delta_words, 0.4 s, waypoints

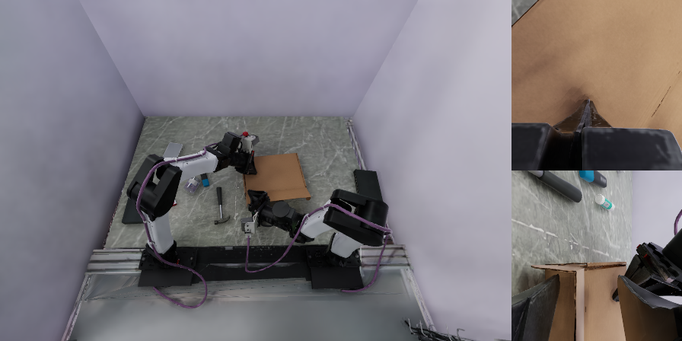R -6 772 334, -83 27 48, -5 -90 42, 56. L 14 776 465, 71 65 29, 66 -46 -59, 0. Camera 855, 2 86 52, 100 -2 0

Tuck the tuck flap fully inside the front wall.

R right 6 near 2 ccw 1 close 1 L left 2 down 5 near 2 tipnear 1 tipleft 1
